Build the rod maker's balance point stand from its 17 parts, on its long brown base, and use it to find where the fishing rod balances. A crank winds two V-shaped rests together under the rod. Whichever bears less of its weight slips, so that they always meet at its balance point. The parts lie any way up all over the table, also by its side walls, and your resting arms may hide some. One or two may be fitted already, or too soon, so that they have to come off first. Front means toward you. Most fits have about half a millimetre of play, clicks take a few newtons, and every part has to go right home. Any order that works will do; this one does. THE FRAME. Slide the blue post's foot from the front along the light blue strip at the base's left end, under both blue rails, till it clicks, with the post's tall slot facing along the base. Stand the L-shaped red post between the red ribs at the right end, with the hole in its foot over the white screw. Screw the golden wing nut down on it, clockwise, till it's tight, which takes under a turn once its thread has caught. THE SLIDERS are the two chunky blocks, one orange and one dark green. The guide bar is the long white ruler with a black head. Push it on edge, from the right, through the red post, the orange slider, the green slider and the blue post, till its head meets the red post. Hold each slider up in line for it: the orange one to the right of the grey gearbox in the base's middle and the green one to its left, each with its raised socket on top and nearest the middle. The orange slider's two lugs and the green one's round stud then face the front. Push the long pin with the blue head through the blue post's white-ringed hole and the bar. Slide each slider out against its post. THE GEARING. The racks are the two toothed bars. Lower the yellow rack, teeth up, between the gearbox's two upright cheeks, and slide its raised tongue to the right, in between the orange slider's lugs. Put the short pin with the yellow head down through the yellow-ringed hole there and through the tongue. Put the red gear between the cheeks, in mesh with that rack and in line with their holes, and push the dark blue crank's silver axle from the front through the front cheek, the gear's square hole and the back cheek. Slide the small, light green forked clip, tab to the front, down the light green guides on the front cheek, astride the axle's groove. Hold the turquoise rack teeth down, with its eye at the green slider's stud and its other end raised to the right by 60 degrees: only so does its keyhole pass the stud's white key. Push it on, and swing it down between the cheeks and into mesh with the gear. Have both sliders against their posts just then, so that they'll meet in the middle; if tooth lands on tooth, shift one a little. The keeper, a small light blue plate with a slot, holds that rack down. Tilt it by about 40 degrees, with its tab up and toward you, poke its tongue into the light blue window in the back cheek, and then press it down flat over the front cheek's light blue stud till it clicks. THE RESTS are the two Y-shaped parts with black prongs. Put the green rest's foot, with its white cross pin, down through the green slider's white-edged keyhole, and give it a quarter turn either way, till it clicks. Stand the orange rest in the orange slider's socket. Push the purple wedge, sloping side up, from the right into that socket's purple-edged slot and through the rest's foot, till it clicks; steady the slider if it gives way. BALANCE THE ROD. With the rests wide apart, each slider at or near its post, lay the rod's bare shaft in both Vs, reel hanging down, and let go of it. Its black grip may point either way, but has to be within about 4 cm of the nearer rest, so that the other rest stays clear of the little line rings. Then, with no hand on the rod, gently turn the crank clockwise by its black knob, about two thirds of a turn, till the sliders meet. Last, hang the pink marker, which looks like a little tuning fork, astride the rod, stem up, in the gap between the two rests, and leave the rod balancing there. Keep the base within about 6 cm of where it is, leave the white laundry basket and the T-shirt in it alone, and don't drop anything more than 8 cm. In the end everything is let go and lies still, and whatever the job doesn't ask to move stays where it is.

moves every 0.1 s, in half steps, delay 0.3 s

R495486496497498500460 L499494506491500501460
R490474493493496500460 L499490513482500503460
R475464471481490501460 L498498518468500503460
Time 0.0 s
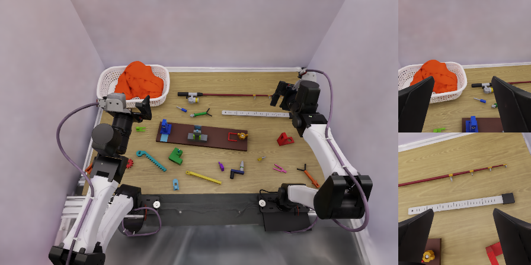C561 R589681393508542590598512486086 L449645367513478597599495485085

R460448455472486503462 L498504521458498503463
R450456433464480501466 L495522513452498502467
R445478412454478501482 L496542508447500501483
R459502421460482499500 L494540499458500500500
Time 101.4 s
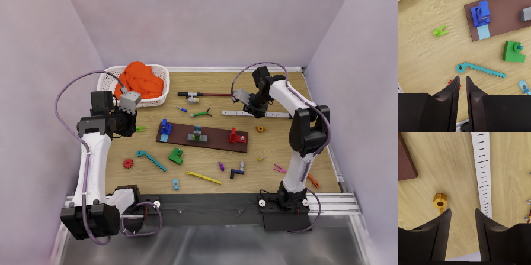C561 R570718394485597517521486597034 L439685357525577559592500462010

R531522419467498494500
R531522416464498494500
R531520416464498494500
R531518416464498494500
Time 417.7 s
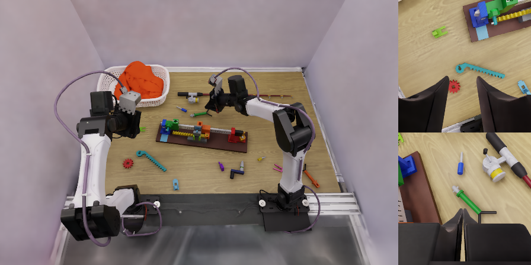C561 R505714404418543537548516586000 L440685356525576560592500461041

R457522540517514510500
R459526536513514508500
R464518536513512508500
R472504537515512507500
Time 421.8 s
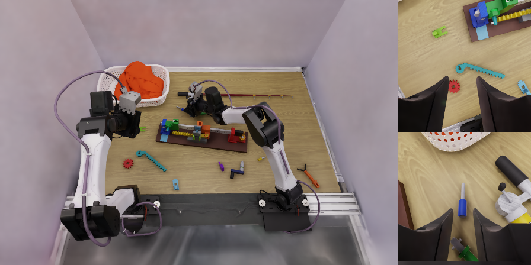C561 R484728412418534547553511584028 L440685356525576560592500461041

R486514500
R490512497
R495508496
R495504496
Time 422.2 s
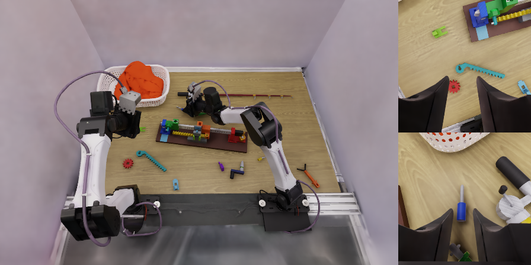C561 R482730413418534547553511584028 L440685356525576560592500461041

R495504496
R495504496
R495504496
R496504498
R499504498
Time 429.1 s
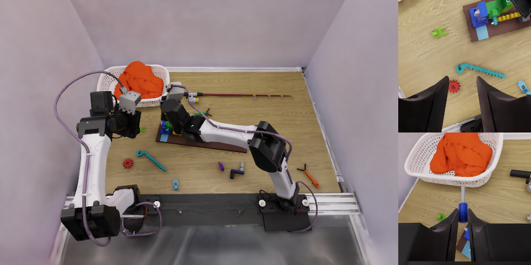C561 R462688385459525588590529533012 L440685356525576560592500461041

R495558430490538551490
R499564440490540551490
R504578448490540551490
R504586450492538550490
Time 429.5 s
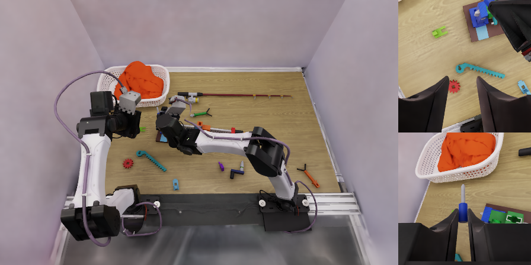C561 R460691376465522591586547521012 L440685356525576560592500461041

R510598451493536549490
R512600455493534549490
R517596461494532551490
R521592468496532552490
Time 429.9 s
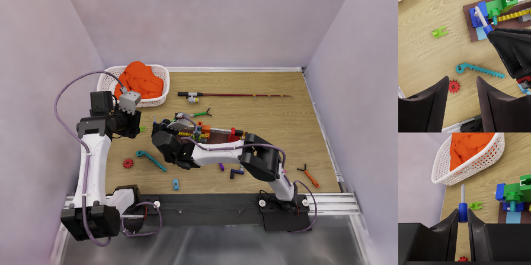C561 R457696366472517595569572508012 L440685356525576560592500461041

R523574481498526536490
R527574493499524530490
R528572502500520524490
R531576505499520523490
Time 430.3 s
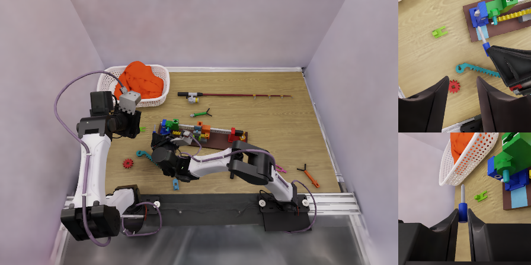C561 R457704360478513597549587499012 L440685356525576560592500461041

R531580505499518516490
R530572508499516506490
R528564512498514501490
R529560516499512496490
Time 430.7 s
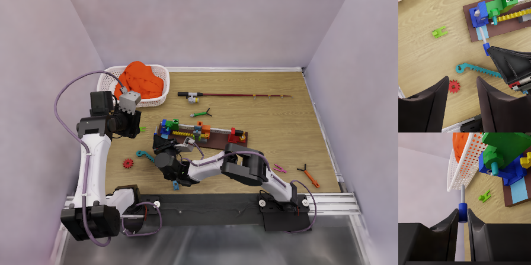C561 R458708361482509598534594497012 L440685356525576560592500461041

R530564518500510493490
R530570518499510491490
R531572520498510487490
R526568516497510485490
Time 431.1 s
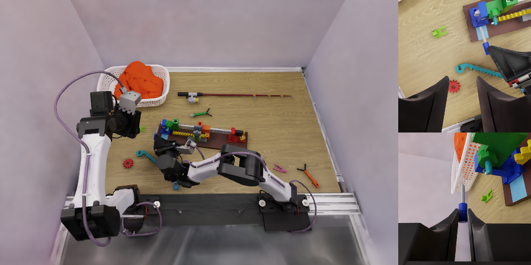C561 R458708361482507598526596498012 L440685356525576560592500461041

R524564510497508485490
R521564505497508482490
R521564505497506482490
R521566505497506482490
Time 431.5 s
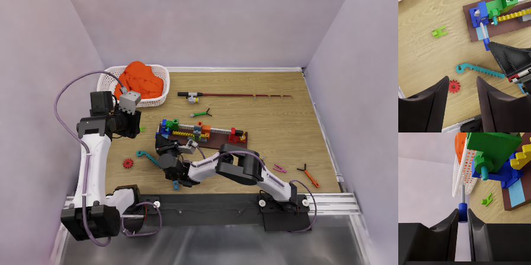C561 R459709363483506598524597498012 L440685356525576560592500461041

R522564504496506481490
R521558505497506482490
R518538504498506487490
R511518505499506491490
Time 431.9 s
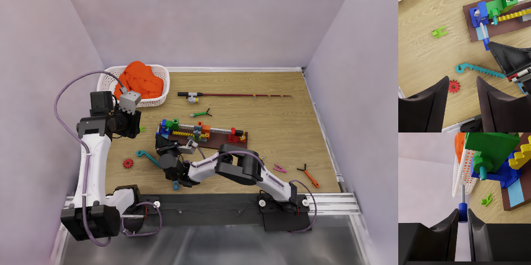C561 R459712363484507598526597498012 L440685356525576560592500461041

R507504503499504496490
hold
hold
R499496498
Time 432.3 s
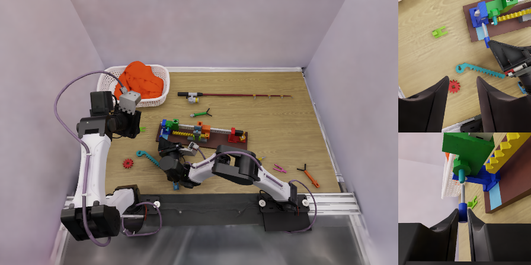C561 R462717364486509599531595496012 L440685356525576560592500461041

R497494500
R497494500
R497494500
R497494500
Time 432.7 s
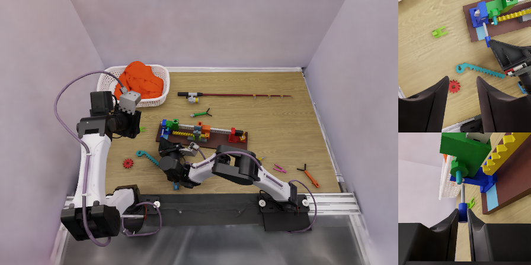C561 R462718364487509599533594496012 L440685356525576560592500461041

R497494500
R497494500
R498492504
R499490506501502504490
R500490510501504504490
R501488512502506506490
R501488512501506504490
R500490510
R497492507
R496494505
R496494505
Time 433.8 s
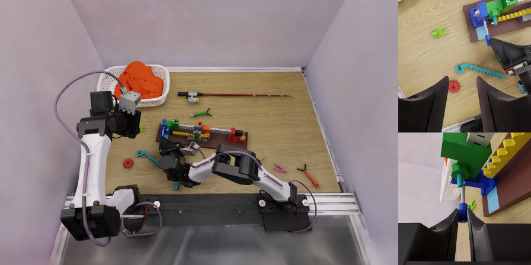C561 R463717365489509599531595495012 L440685356525576560592500461041

R496492505
R498496504
hold
hold
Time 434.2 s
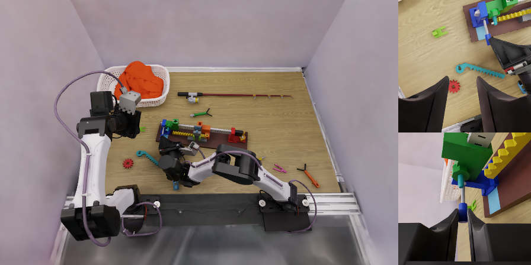C561 R462717365489508599531595495012 L440685356525576560592500461041

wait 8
R502504499
R502506499
R502506499
R503506500
R502504499
hold
hold
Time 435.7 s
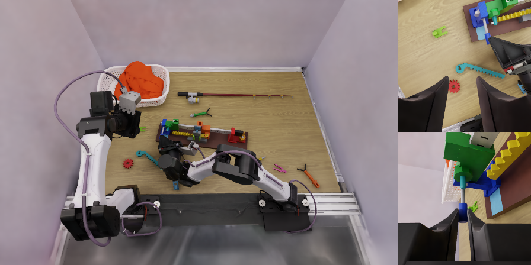C561 R462716365490508599530595495012 L440685356525576560592500461041

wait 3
R501502504
R500502507
R501502512
R500500514
R502498516501500502490
R501498519
R503498518
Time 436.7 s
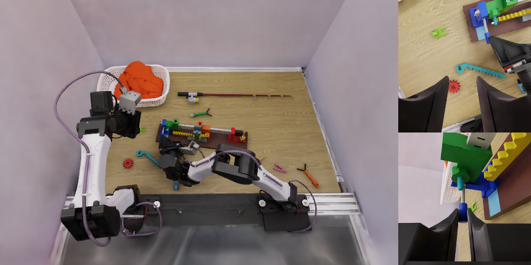C561 R463717366490508599530595495012 L440685356525576560592500461041

R503498515
R504500512
R503500510
R503500510
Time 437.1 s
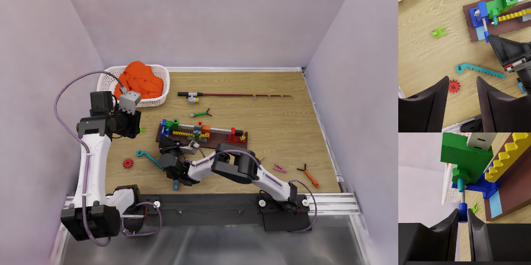C561 R463717367490508599529596495012 L440685356525576560592500461041

R503500510
R503498510
R501500509
R502500506
R502500506
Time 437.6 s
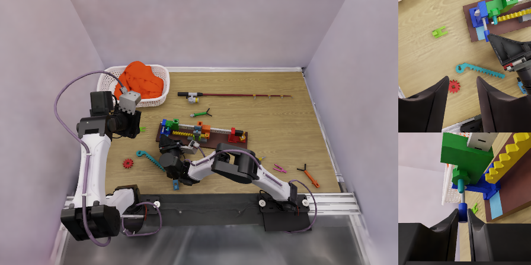C561 R463717367490508599529596495012 L440685356525576560592500461041

R501500504
R501500504
R502500503
hold
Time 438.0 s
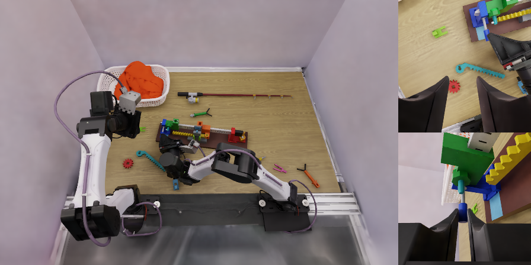C561 R463717368490508599530595496012 L440685356525576560592500461041

hold
R503500508501502502490
R505500511
R506500518
R507500524503504500490
R509498533
R509498540
R510498542
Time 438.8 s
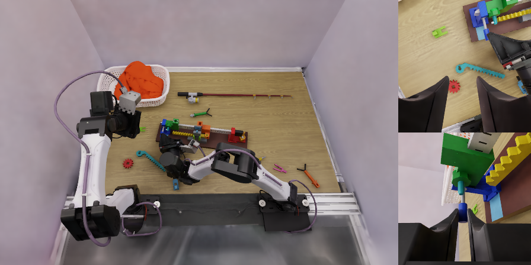C561 R463717368490507599530595496012 L440685356525576560592500461041

R511498546
R512498551
R515496556
R517496559500506503490
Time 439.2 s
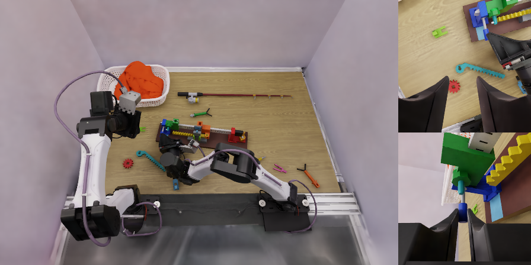C561 R462717368490507599530595497012 L440685356525576560592500461041

R522496563500508503490
R525496566501510504490
R525496566501510504490
R525496566501508504490
R525494566501508504490
R525494566501508504490
R526494565500508503490
R526496565500508503490
R526496565501508504490
R526494565501510504490
R526494565500508503490
R526494565501508504490
R526496565501510504490
R526494565501510504490
R526494565501510504490
R500500500500500500490
hold
R503500505
R503500505
R503500505
R501500502
R500500500
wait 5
R505498504498498501506
R510498507497494500500
R514496512496492501500
R518496514496490501500
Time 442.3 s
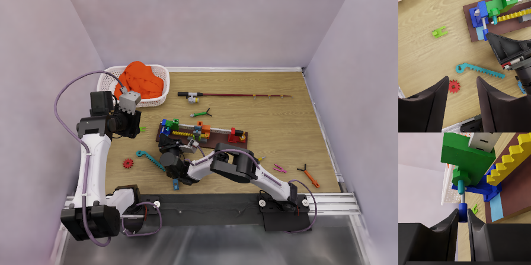C561 R462717368489507599531595497012 L440685356525576560592500461041

R518496514496490501500
R519494516494492499500
R523494518494494499500
R520496518496498498500
